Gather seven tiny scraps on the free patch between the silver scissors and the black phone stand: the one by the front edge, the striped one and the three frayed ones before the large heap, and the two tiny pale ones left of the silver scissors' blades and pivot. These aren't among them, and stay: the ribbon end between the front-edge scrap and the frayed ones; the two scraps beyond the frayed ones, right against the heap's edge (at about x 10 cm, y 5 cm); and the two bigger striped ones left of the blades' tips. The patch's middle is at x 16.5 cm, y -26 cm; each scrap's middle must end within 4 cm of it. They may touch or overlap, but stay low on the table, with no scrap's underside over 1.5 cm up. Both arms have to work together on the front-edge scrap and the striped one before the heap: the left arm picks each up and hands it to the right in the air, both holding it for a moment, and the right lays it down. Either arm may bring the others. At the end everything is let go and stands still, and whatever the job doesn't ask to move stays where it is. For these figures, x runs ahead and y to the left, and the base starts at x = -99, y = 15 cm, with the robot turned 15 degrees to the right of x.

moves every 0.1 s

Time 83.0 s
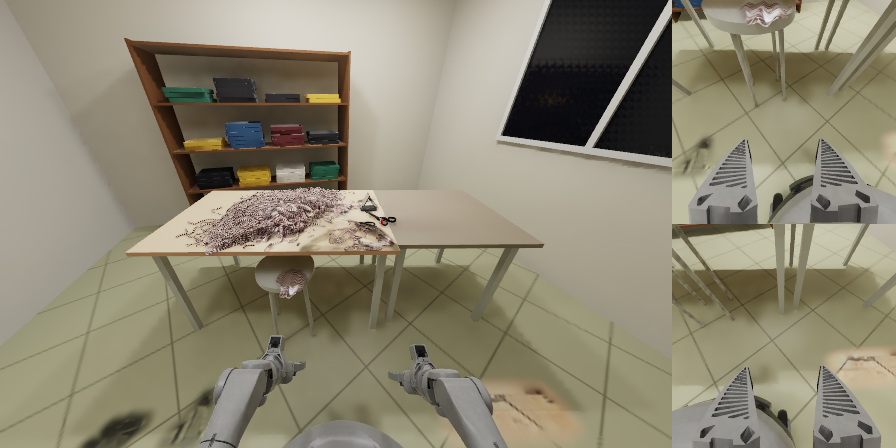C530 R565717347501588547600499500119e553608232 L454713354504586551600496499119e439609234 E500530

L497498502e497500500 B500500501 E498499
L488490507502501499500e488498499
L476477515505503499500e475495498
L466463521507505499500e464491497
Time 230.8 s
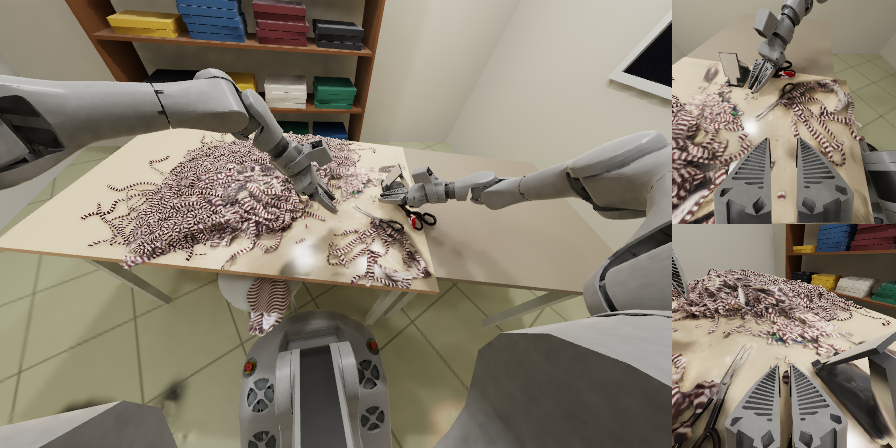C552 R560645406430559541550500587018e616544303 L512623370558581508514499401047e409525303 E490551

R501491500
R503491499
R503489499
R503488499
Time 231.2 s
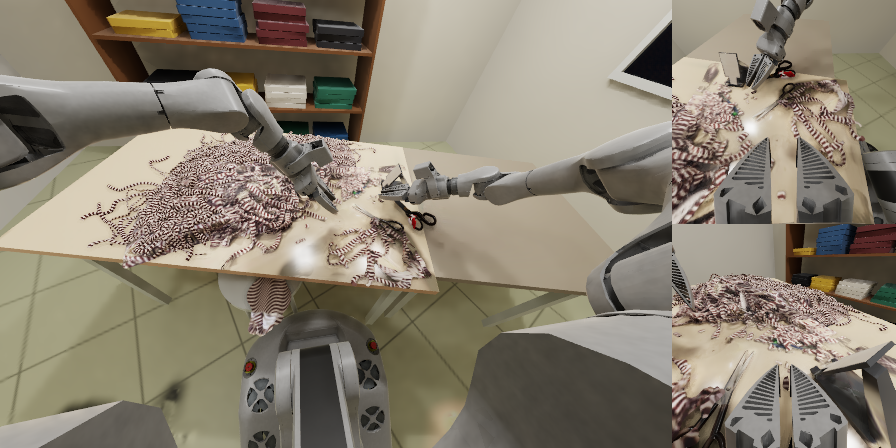C552 R560640406430559540550500587018e618541303 L512623370558581508514499401047e409525303 E490551

R503493499500500499512
R503497500500500499512
R504502498499500499508
R504503498
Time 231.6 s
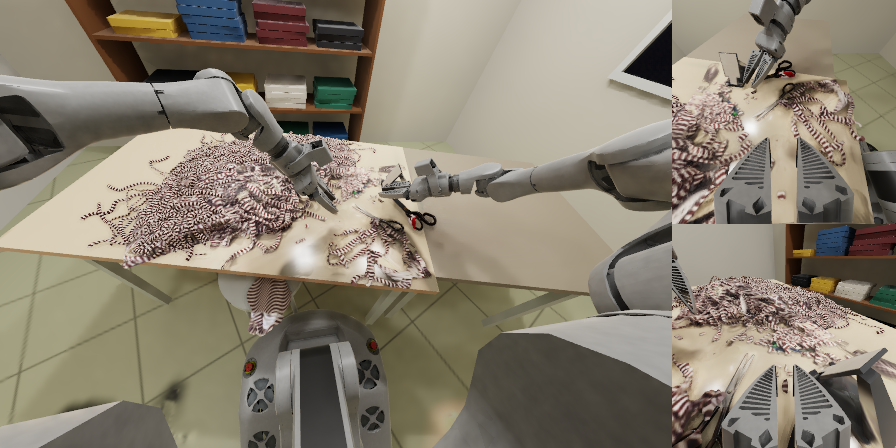C552 R560638406430559541550500587029e618539302 L512623370558581508514499401047e409525303 E490551

R503503498
R503503498
R502502498
R501502499
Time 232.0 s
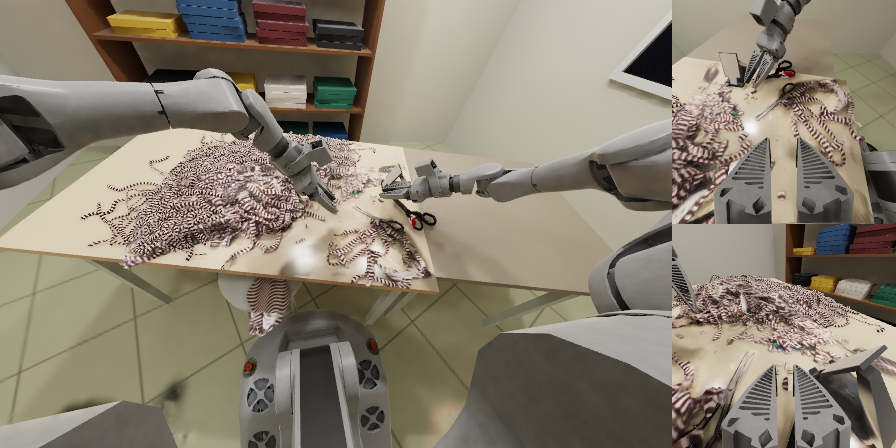C552 R561638406430559540550500587030e618539302 L512623370558581508514499401047e409525303 E490551

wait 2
L501500502501501500500e501500501
L504500505503504500500e504499503
L509500510507508500500e509498506
L514499514510512501500e513496508
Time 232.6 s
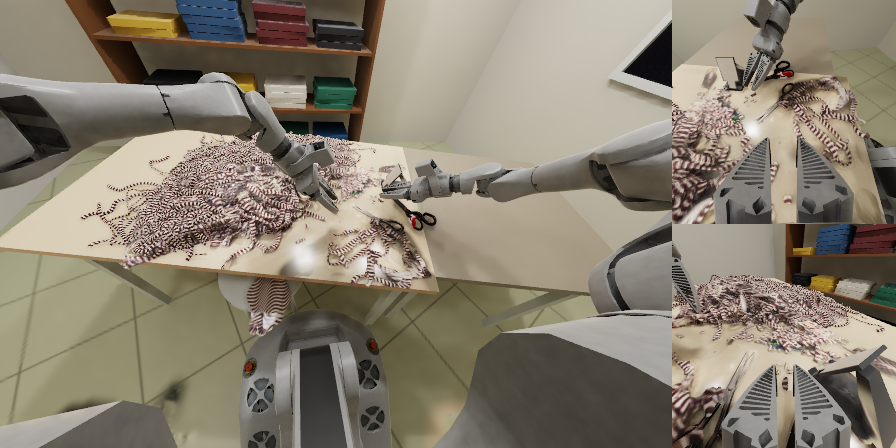C552 R561638406430559540550500587030e618539302 L514624372558581508507505400047e411524304 E490551

L518499514512516502500e518495511
L520501511514520503500e521494512
L518504507515523505500e523492512
L515508503516527507500e526491512
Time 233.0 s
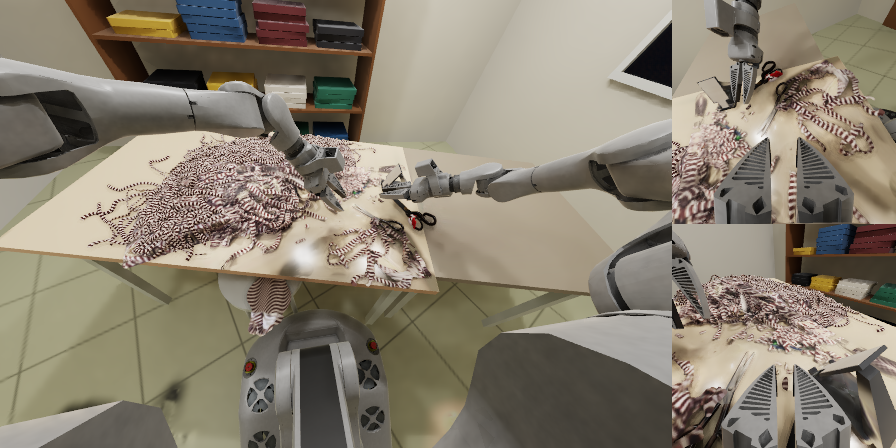C552 R561639406430559540550500587030e618539302 L519627375555583508478523405047e419522308 E490551

L509511498515530510500e528490511
L501515492514532513500e529490510
L490519489513533515500e529490509
L479521489511533517500e529490507
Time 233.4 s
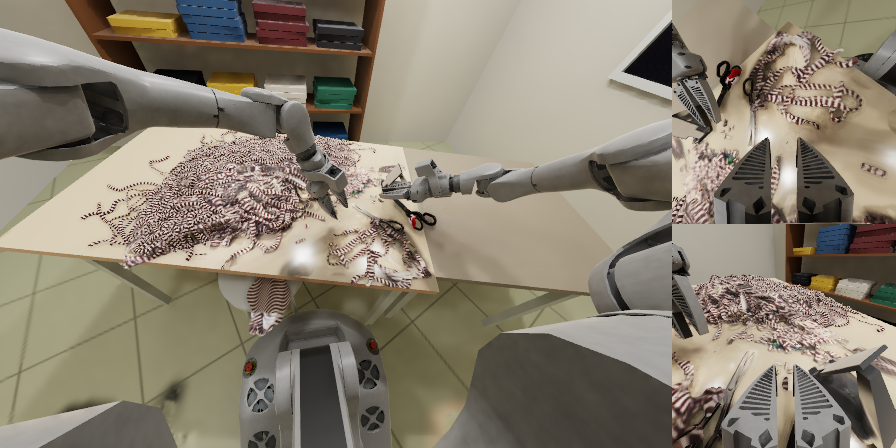C552 R561639406430559540550500587030e618539302 L517635372540592502435530430047e430519312 E490551

L469520491509532519500e529490506
L461518493507530520500e527491505
L456515497506527519500e524492503
L455510500505524518500e521492502
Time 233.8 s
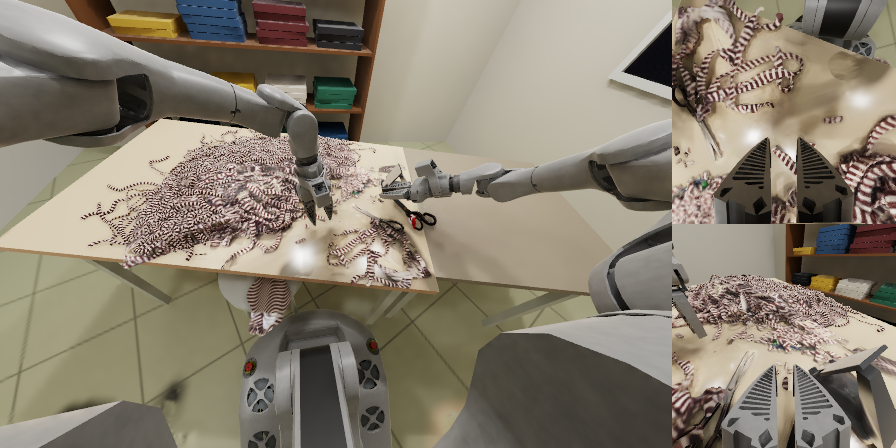C552 R561639406430559540550500587030e618539302 L500644369514599500407513465047e440516314 E490551

L459504503503519516500e518493501
L468501504502514513500e514496501
L479500503502509508500e508497500
L491499501501504503500e503498500
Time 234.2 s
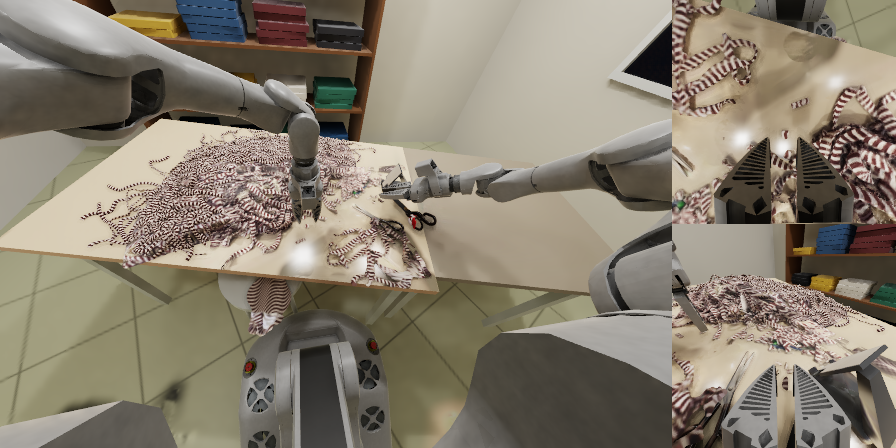C552 R561639406430559540550500587030e618539302 L489645370500600502402500481047e445515314 E490551

L497498501
L498499501
L498500501
L498500501
L498500501
L498500501
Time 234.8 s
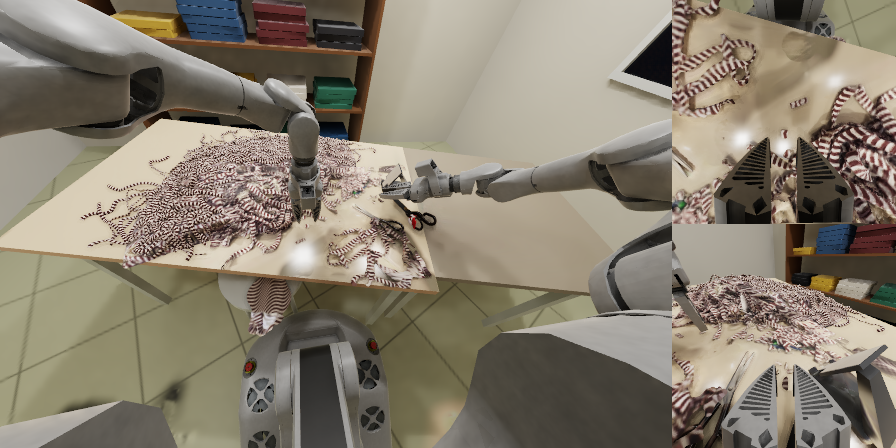C552 R561639406430559540550500587030e618539302 L489645370499600502402500482047e445514314 E490551

hold
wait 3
L500502501500500501477
L500503501500500501477
L500505499499500500491
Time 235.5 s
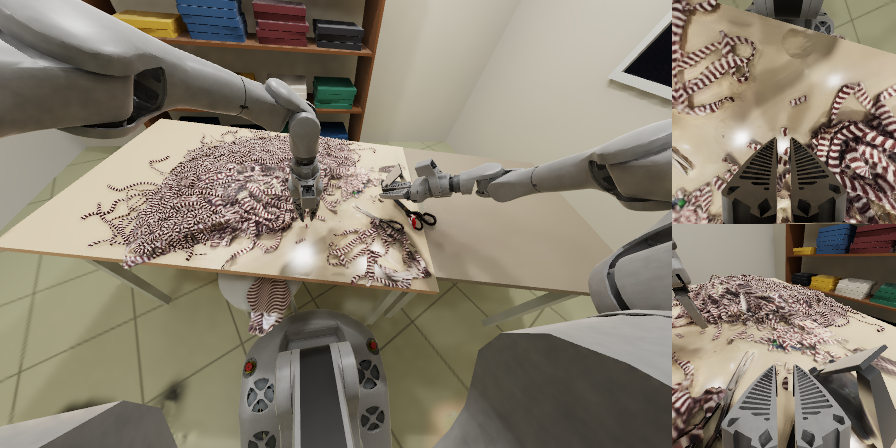C552 R561639406430559540550500587030e618539302 L488645371499600502402499482022e446514314 E490551

L499506498
L500506498
L500505498
L500505498e506499500
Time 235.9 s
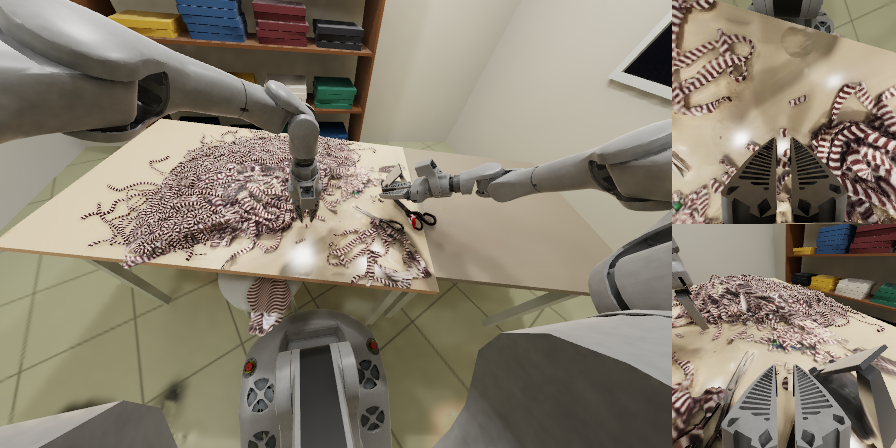C552 R561639406430559540550500587030e618539302 L488646370498600502402499482023e446515314 E490551

L500505499e507499500
L504501500
L503502499
L502502498
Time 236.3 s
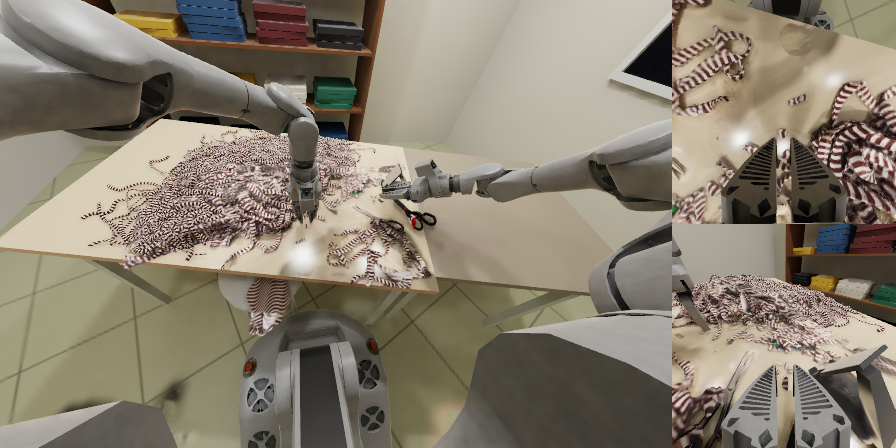C552 R561639406430559540550500587030e618539302 L488647371498600502402499482023e448515314 E490551

L502503498
L502504498
L502505498
L501504498
L501504498
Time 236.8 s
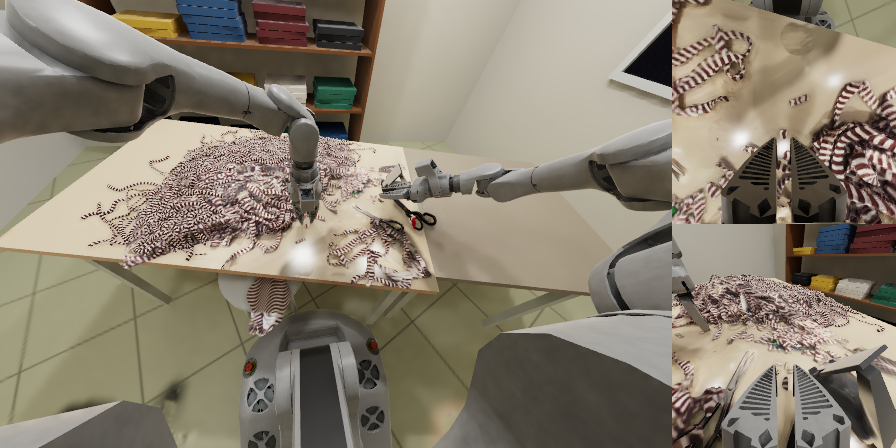C552 R561639406430559540550500587030e618539302 L488648371499600502402499482023e448516314 E490551

L501505498
L501504498
L500503499
L500502499
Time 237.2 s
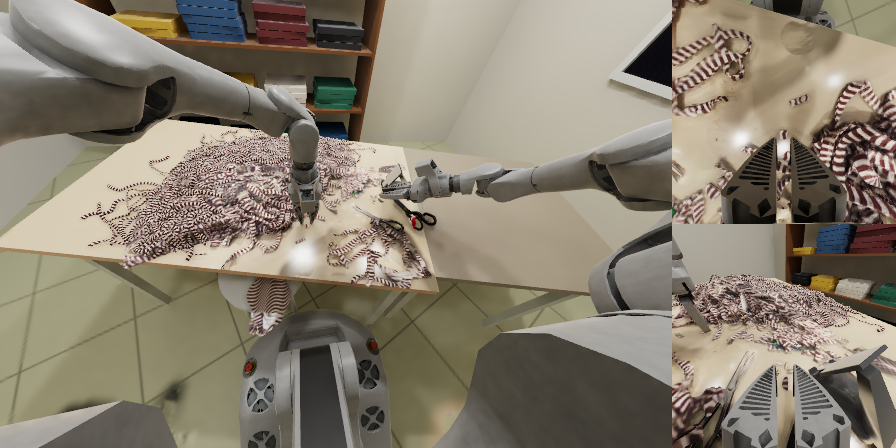C552 R561639406430559540550500587030e618539302 L488649371499600502402499482023e448516314 E490551

L501502498
L501502499
hold
hold
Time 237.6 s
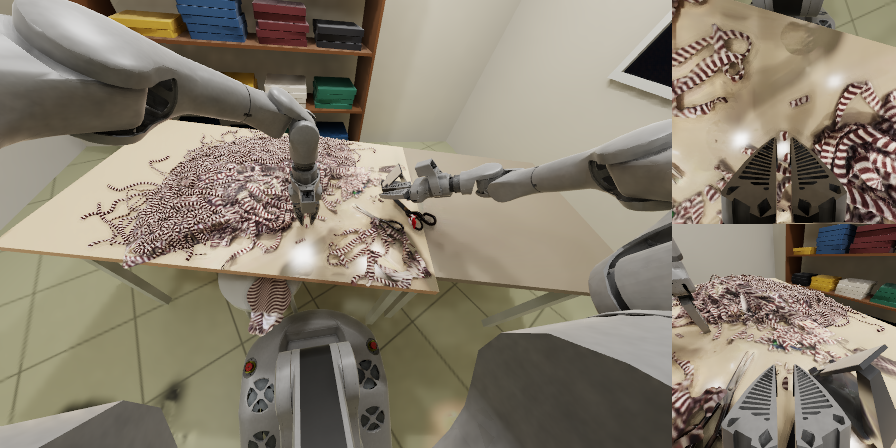C552 R561639406430559540550500587030e618539302 L488649370499600501402499482023e449517314 E490551

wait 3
L500501500
L500502500
L500502500
L500502500500500501495
L500503500500500501495
L499502500500500500495
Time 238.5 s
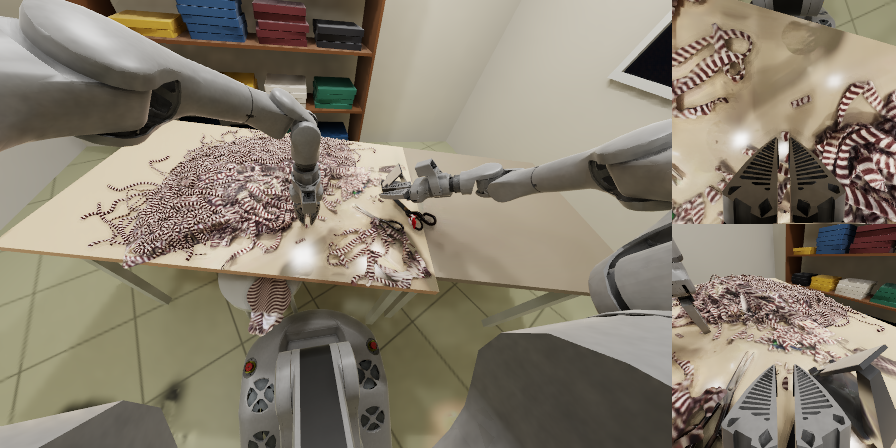C552 R561639406430559540550500587030e618539302 L489649370499600501402499482018e449517314 E490551

L497502500500500500495
L497502500500500500495
L497502500500500501495
L498502500500500501495
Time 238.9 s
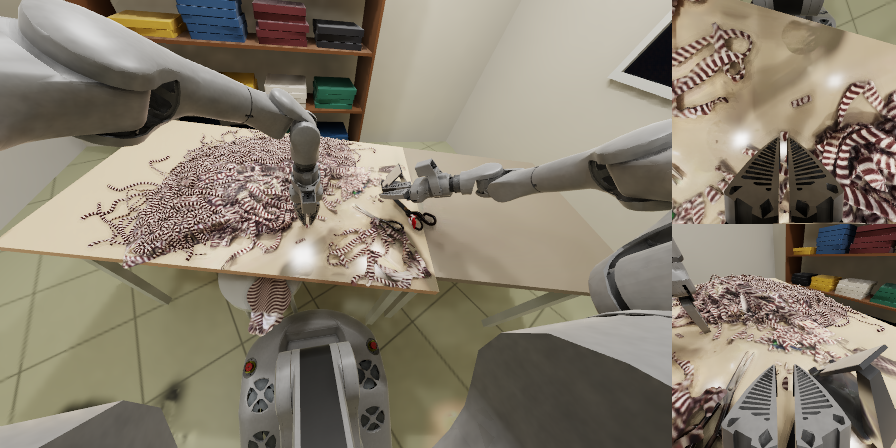C552 R561639406430559540550500587030e618539302 L489650370499600502402499482011e449517314 E490551

L498502500500500501495
L497502500500500500495
L497502500500500500495
L497502500500500501495
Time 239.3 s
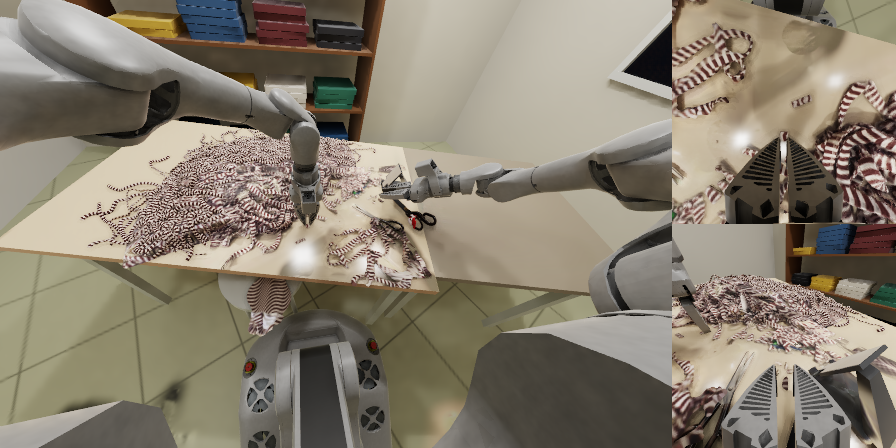C552 R561639406430559540550500587030e618539302 L489650370499600502402499482010e449517314 E490551

L497500500500500501508
L497497500
L497493500
L499488501
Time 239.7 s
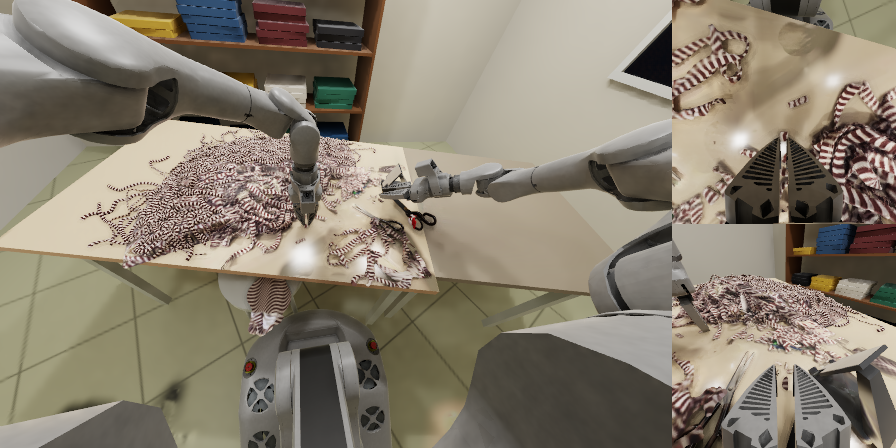C552 R561639406430559540550500587030e618539302 L488649370498600501402498483010e449516314 E490551

L502485501
L503484502
L503489503
L502495503
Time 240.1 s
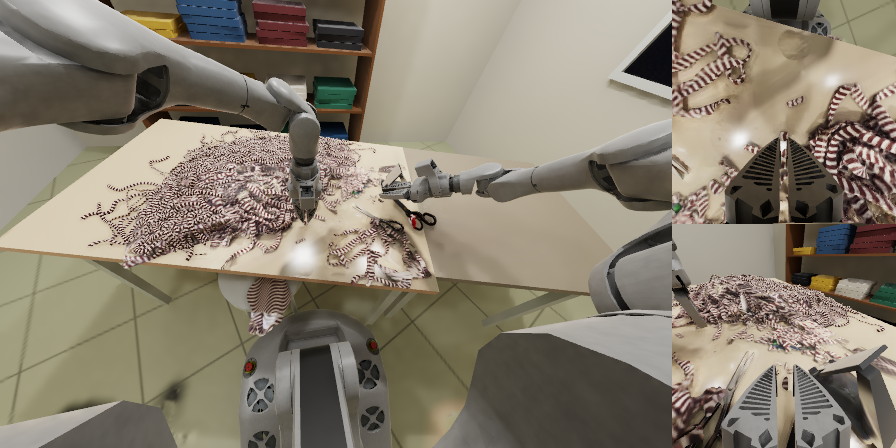C552 R561639406430559540550500587030e618539302 L487645370497600501402498483010e448513314 E490551

L503497501
L503497501
L503497502
L503497502
L502498502
hold
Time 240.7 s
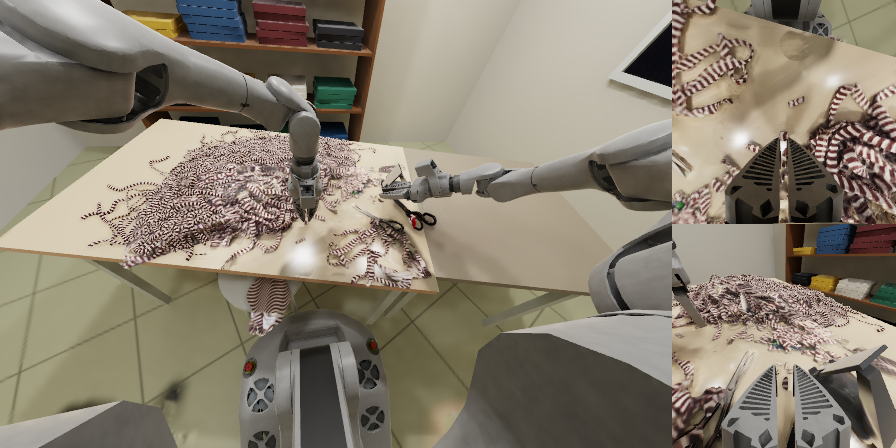C552 R561639406430559540550500587030e618539302 L488644370498600501402498482010e447513314 E490551

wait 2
L504500500500498498500e498500500
L513499498499495495500e495500500
L525496496498489490500e491499500
L535494496496484485500e486499500
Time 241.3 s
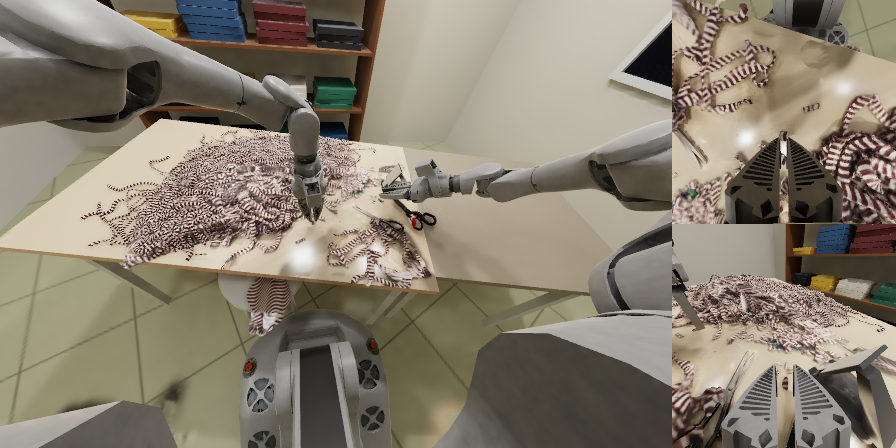C552 R561639406430559540550500587030e618539302 L496642369509600500405508471010e445512314 E490551

L539488499495479482500e482499499
L540484502494474481500e478498498
L537480506493471481500e475498497
L531477510492468481500e474498496
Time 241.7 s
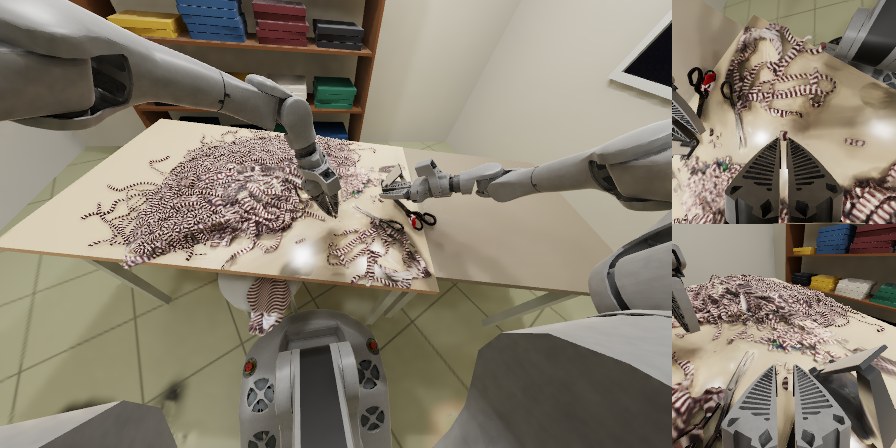C552 R561639406430559540550500587030e618539302 L514634371537593500428528436010e436511313 E490551

L521477512490467483500e473498494
L510478513488467485500e473498493
L501482510487467487500e473498492
L493488505486469490500e474498491
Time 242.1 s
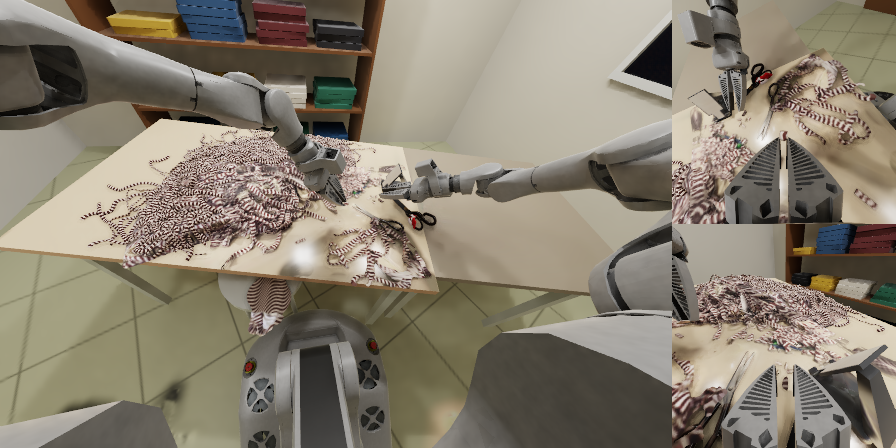C552 R561639406430559540550500587030e618539302 L519625375555583506473525407010e426510310 E490551

L488493500485473493500e476499491
L485497495485476495500e479500492
L484501489486480497500e481500492
L485503486488484499500e484500493
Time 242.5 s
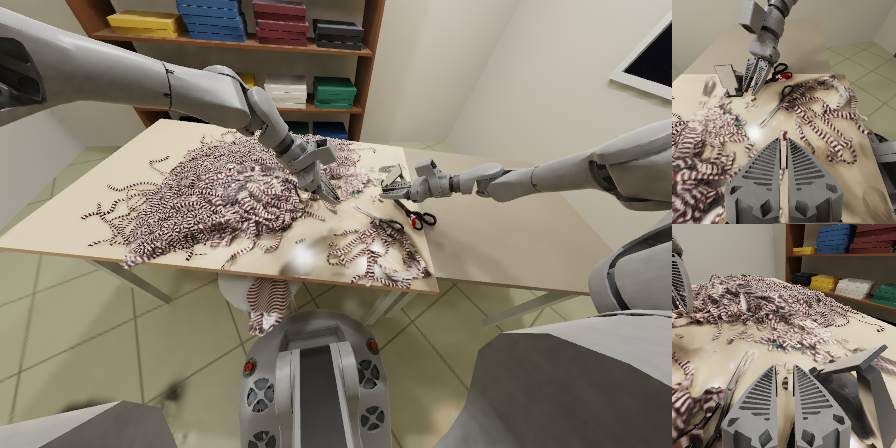C552 R561639406430559540550500587030e618539302 L514622372558581508506506400010e418510306 E490551

L489503488491489499500e488500495
L493504491495494500500e493501497
L497503497e497501499
L500502499
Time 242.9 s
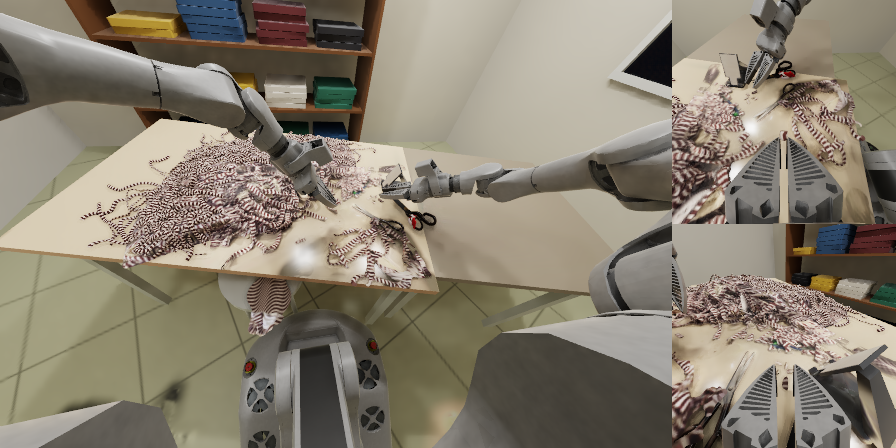C552 R561639406430559540550500587030e618539302 L511623370558581508514500401010e415509305 E490551

L500502499
L500502499
L500502499
L500502499
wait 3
R483493493500494502500e498499503
R442476472501480505500e493495511
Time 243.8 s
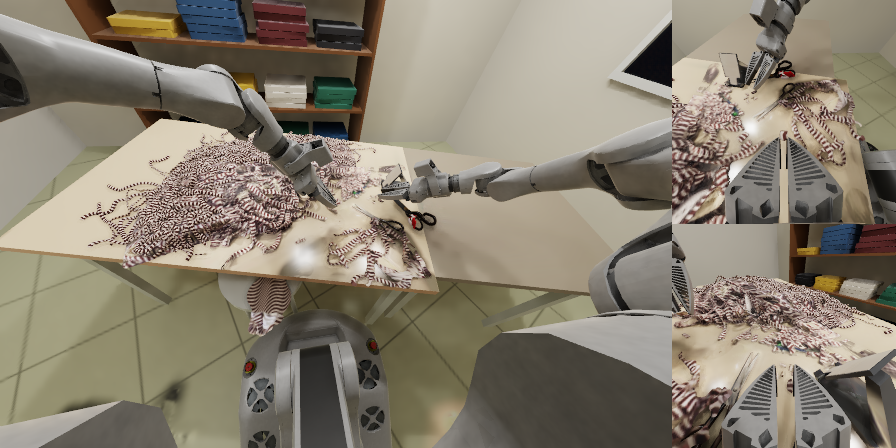C552 R555637402427559535543501590030e617538304 L511623370558581508514499401010e415510305 E490551

R405456445502466507500e488488518
R396445425503457508500e484482522
R418448424503459506500e483483522
R451465445502472503500e488487515
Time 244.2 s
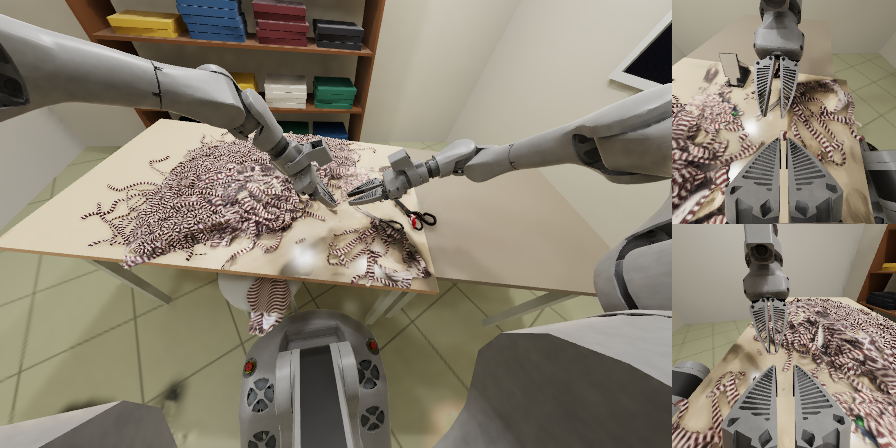C552 R522620374415552492492501600030e612533310 L511623370558581508514499401010e415510305 E490551

R480482478501488502500e495493506
R494493496501497501500
R498497502
R499498501
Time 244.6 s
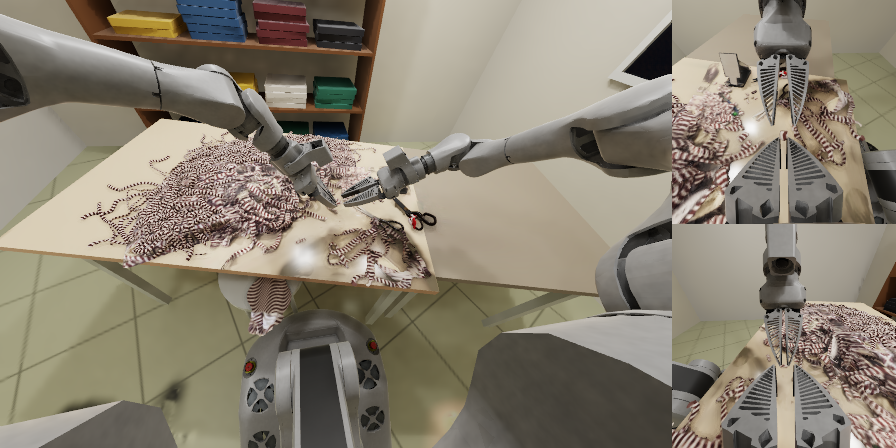C552 R519617370415551487486500599030e611532312 L511623370558581508514499401010e415510305 E490551

R499498501
R499498501
hold
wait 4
R499502499
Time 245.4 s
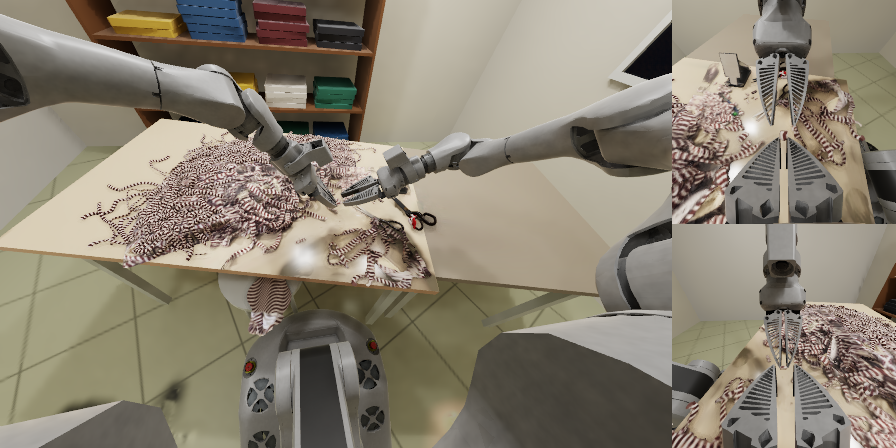C552 R518617371415551488486500599030e611532312 L511623370558581508514499401010e415510305 E490551

R497503499
R496504498
R496504497
R496505497
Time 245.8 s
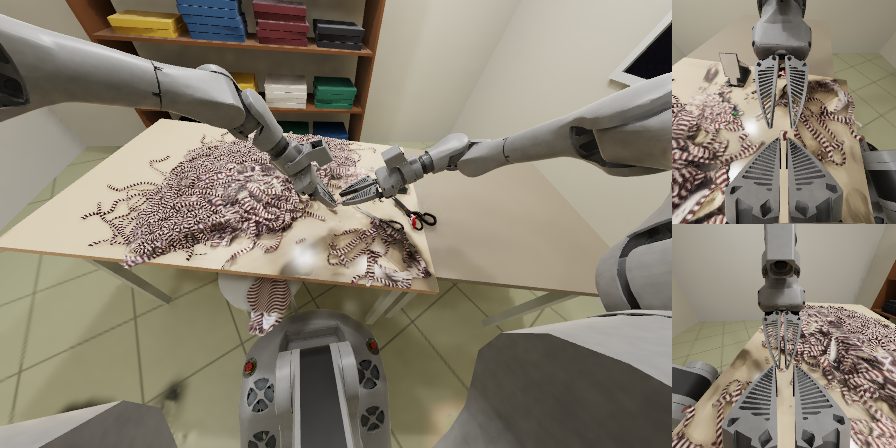C552 R517617371414550488486499599030e611532312 L511623370558581508514499401010e415510305 E490551

R497505497
R497506497
R498506496
R498505496
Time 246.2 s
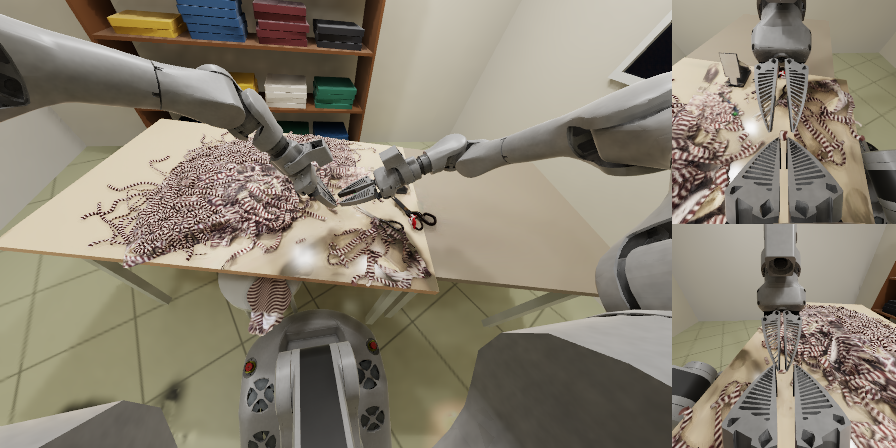C552 R516618371414550488486499599030e610532312 L511623370558581508514499401010e415510305 E490551

R498505496
R498505497
R498506497
R498506497
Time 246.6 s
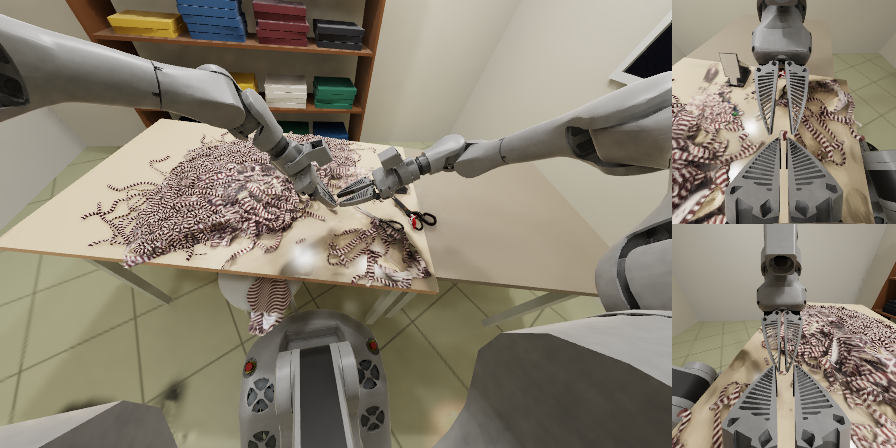C552 R515618370414550488486499599030e610532313 L511623370558581508514499401010e415510305 E490551

R498505497
R498505497
R498506496
R498506496
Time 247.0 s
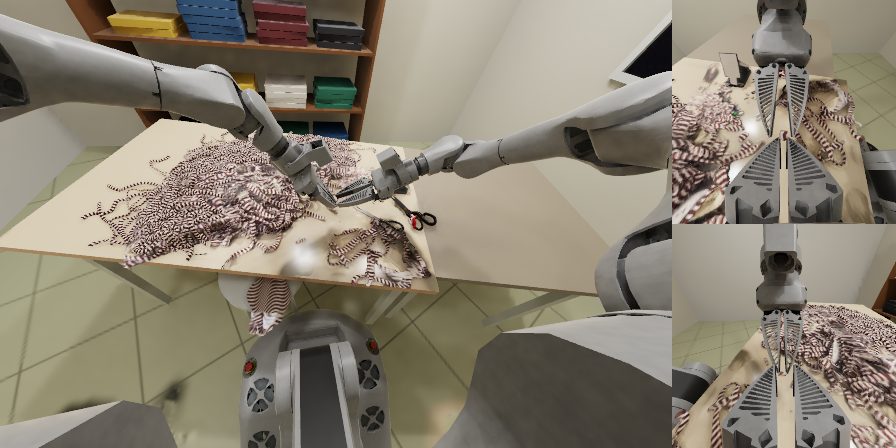C552 R514619370414550488486499599030e610532313 L511623370558581508514499401010e415510305 E490551

R499505497
R499505497
R499504497499499499495
R500504498499499499495
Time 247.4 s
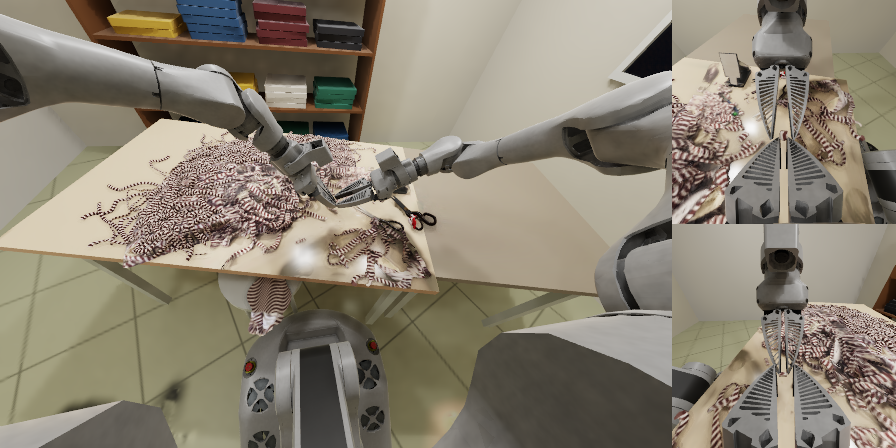C552 R513619370415550488485500599027e610532313 L511623370558581508514499401010e415510305 E490551

R500504498500500499495
R500503499500500500495
R501501498499500500495
R500501500500500500495
